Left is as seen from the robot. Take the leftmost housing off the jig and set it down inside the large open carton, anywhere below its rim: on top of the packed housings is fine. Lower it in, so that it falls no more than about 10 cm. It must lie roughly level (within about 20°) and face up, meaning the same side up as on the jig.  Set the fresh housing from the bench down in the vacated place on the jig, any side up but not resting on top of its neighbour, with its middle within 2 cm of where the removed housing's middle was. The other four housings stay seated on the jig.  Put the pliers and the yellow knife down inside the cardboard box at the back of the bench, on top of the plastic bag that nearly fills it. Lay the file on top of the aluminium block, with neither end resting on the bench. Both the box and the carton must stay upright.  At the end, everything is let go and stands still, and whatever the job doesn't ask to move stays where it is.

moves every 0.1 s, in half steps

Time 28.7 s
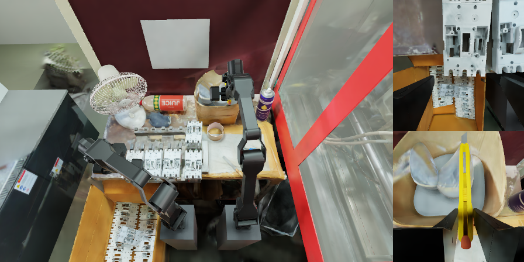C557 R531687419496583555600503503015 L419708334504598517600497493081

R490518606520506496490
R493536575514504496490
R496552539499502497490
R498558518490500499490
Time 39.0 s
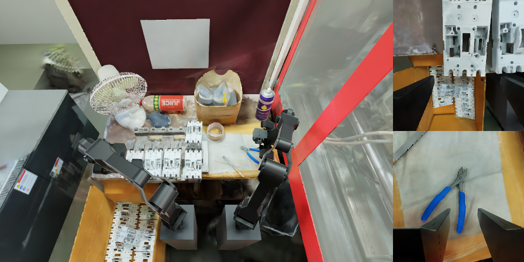C557 R567728372469594515519490598034 L419708334504598517600497493081

R485500500499502502500
R484500497497508501500
R488500490496516501500
R496500486496524501500
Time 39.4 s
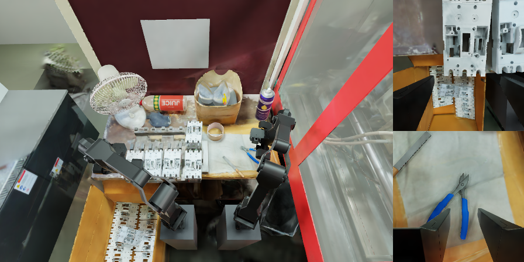C557 R564728371470594515525492596034 L419708334504598517600497493081

R502502482495528503500
R502502482495528503500
R502500482495530503500
R499500483495530503500
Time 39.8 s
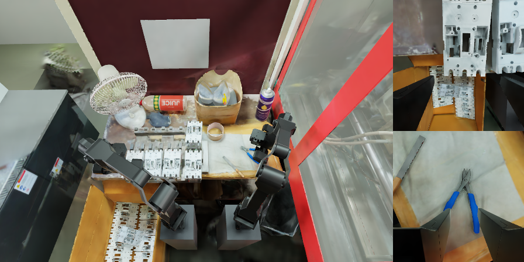C557 R564728368472594518544496590034 L419708334504598517600497493081

R501500490497518501500
R501502490497516501500
R502502488497518501500
R499500489497518501500
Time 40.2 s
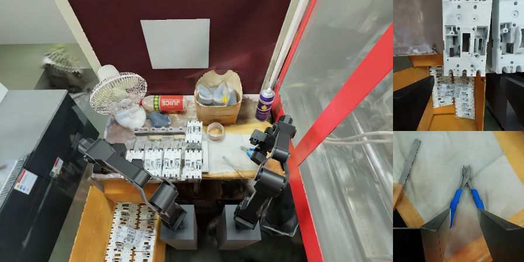C557 R564728365474595520555498583034 L419708334504598517600497493081

R499500489499516502500
R501500490499516502500
R501502490497516503500
R500500492497514501500
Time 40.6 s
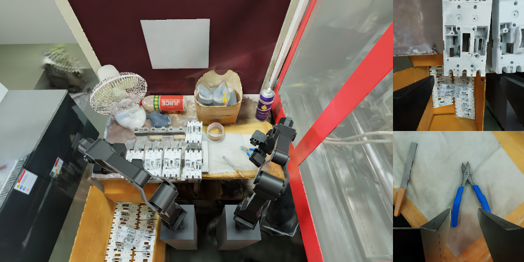C557 R564728363475594521564500577034 L419708334504598517600497493081

R500500492497512501500
R500500492499514502500
R499500491499516502500
R501502490499514502500
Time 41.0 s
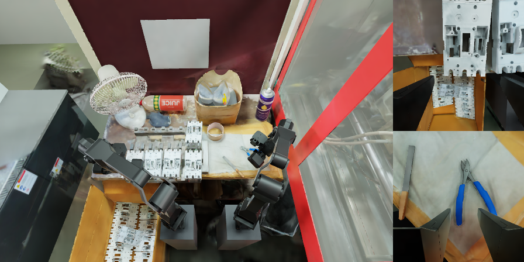C557 R564728362476594523571501570034 L419708334504598517600497493081

R500500492499514502500
R500500492497514501500
R500500492497516501500
R502500492499512502500
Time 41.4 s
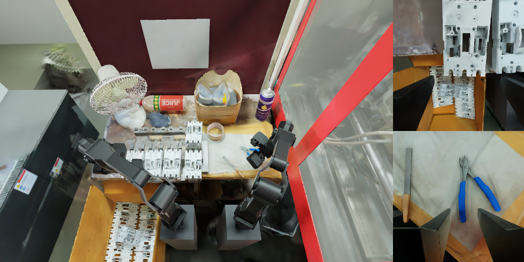C557 R564728360478595524578502563034 L419708334504598517600497493081

R500500492499510502500
R500500492499512502500
R499500496499508502500
hold
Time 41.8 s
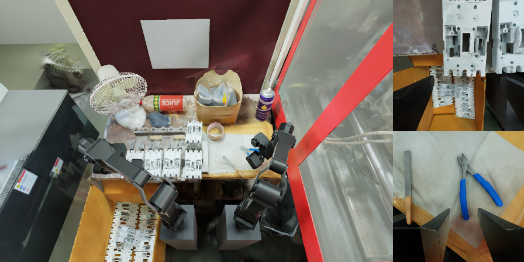C557 R564728359479595525582503558034 L419708334504598517600497493081

hold
hold
R499510504
R496522507500498500500
R492536512500496500500
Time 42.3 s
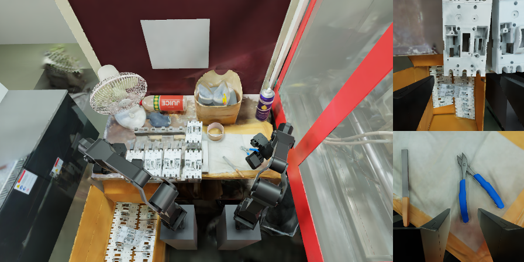C557 R564731360478594525581503559034 L419708334504598517600497493081

R491544516
R490546513498498499500
R490544513
R493534508
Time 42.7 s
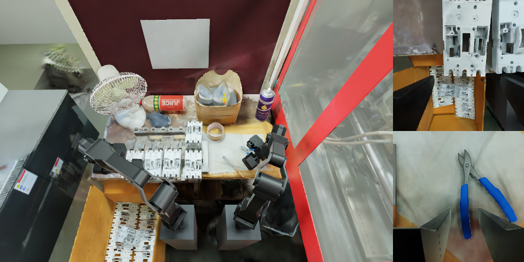C557 R562739362478595524580503560034 L419708334504598517600497493081

R496524507
R499514504
R499510502
R497506501500500500466
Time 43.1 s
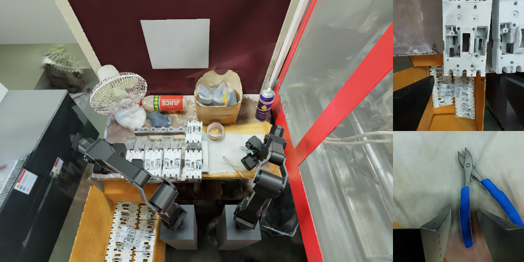C557 R561742363479595524580503560026 L419708334504598517600497493081

R497502501500500500466
R500502500500500500482
R500502500500500500490
R501502498500500500490
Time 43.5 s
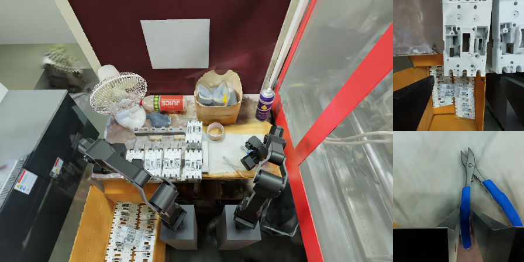C557 R561742363479595524580503560011 L419708334504598517600497493081

R500502500500500500490
hold
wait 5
R500480500
R498460499
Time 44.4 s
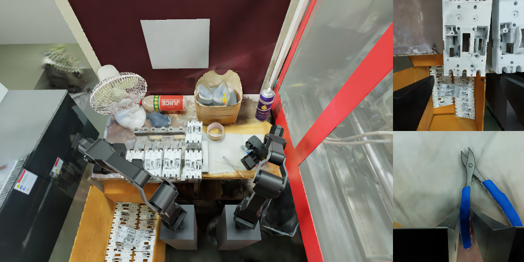C557 R561742363479595524580503560011 L419708334504598517600497493081

R491430503500502500490
R480412504498506499490
R458388514501512498490
R438378518501518498490
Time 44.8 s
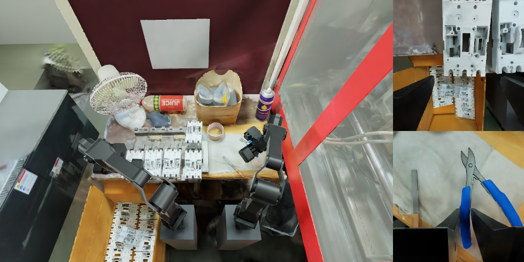C557 R555722365481595524583503556011 L419708334504598517600497493081

R429370520503522499490
R429370520504524501490
R428368522506522502490
R426368523505522504490
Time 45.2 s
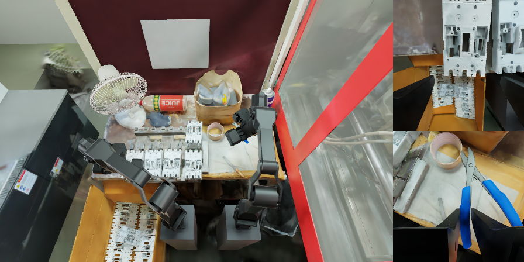C557 R541696371485595528591501542011 L419708334504598517600497493081

R422382541506524506490
R420392561510528507490
R428426591512528508490
R432454609512526508490
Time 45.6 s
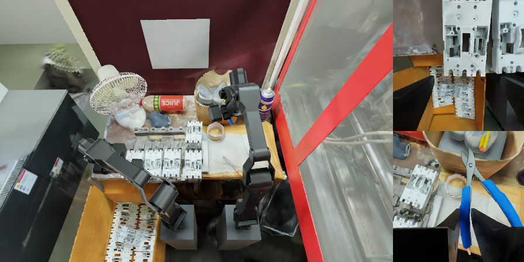C557 R525679386488592537597503525011 L419708334504598517600497493081

R442484624518524508490
R445496628524524510490
R449500631531524514490
R449498631539522516490
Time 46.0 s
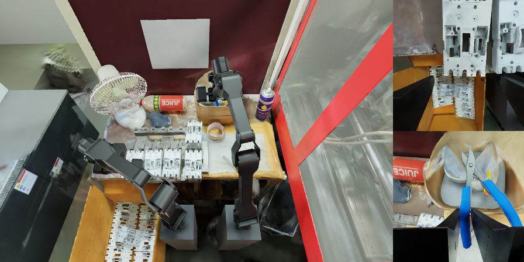C557 R515680408489586550599506512011 L419708334504598517600497493081

R458514606529518513490
R467528584518514510490
R483548549501508504490
R493560523490504499490
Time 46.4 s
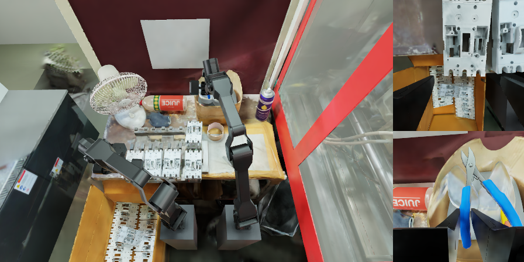C557 R508688426490578561599511502011 L419708334504598517600497493081

R498564506484502497490
R500568500482500497490
R500558500485500495490
R502550501490500497490
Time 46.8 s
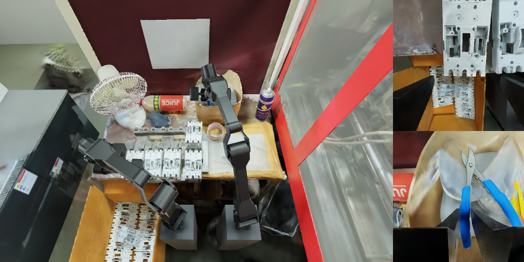C557 R509701426493585552600508501011 L419708334504598517600497493081

R502524501496500499515
R502506501500500500515
R500494500502500501514
hold
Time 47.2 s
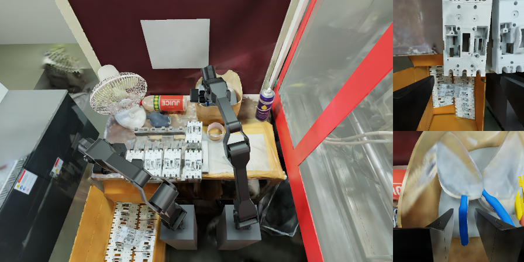C557 R509704426493585551600508500025 L419708334504598517600497493081

hold
R500496500
hold
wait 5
R499482489
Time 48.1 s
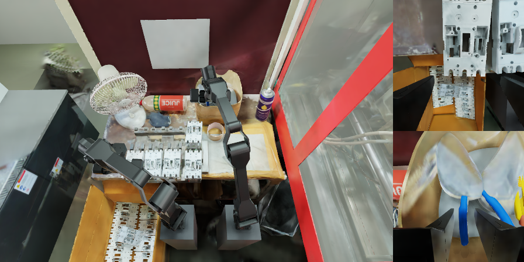C557 R509703426493585551600508500025 L419708334504598517600497493081

R500466481
R500440458500498500500
R501426442500496500500
R505446403492486498500
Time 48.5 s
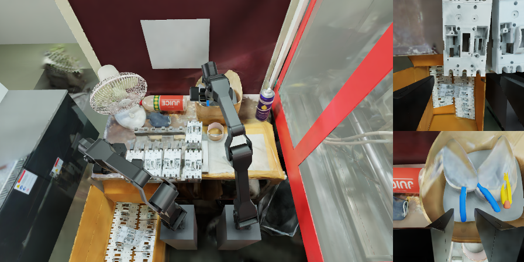C557 R509691417492586551600508503025 L419708334504598517600497493081

R509472377484478497500
R521512364480472496508
R535532366483470495508
R552554382487470494505
